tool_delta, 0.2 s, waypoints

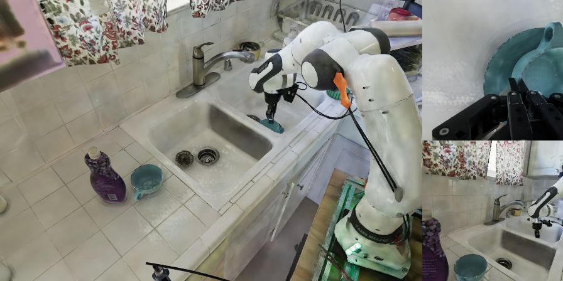R 288 889 962, 9 98 -15, -40 -10 -91, 4. Camera 761, 0 73 68, 100 0 0

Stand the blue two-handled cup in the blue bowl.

R494491510502499501496
